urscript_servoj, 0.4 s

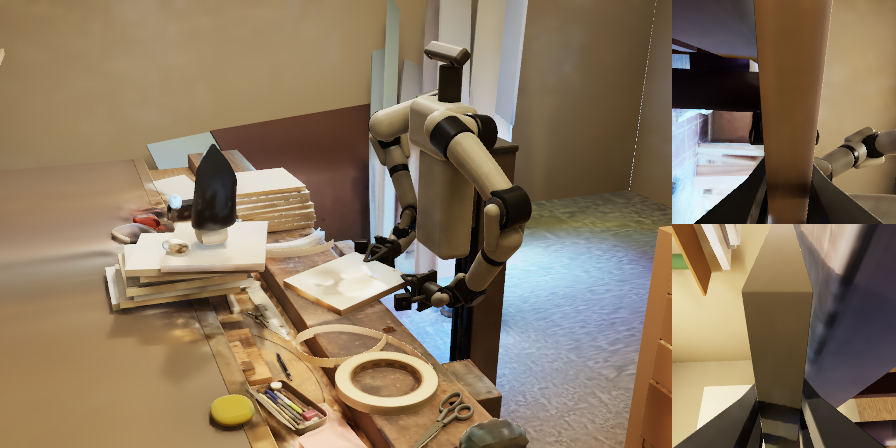R joints 20 78 -71 -121 112 -36 -58, 166 -100 82, 85 52 -5, -5 -1 -100, 19. L joints -11 68 -90 -103 95 -6 -57, 113 37 82, 29 -96 0, 5 2 100, 19. Camera 905 1704 913, -32 -88 -34, -94 34 0
servoj([0.3529, 1.3615, -1.2470, -2.1190, 1.9509, -0.6353, -1.0207]) # right
rq_move(202) # right
servoj([-0.1972, 1.1873, -1.5754, -1.7909, 1.6646, -0.0988, -0.9900]) # left
rq_move(203) # left

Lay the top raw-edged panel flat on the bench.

servoj([0.3529, 1.3615, -1.2470, -2.1214, 1.9495, -0.6358, -1.0042]) # right
rq_move(50) # right
servoj([-0.1928, 1.1880, -1.5804, -1.7930, 1.6629, -0.0994, -0.9896]) # left
rq_move(46) # left
